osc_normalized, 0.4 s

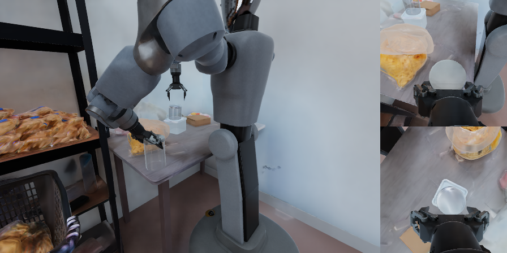R 489 -49 224, -3 0 -100, 78 63 -2, 102. L 191 348 99, 16 -62 -76, -97 -25 1, 88. Camera -383 712 397, 67 -68 -30, -72 -70 0

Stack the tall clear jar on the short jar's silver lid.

[-0.057, -0.205, 0.062, 0.141, 0.044, -0.196, -1.00, 0.006, 0.001, 0.002, 0.000, 0.005, 0.000, -0.35]
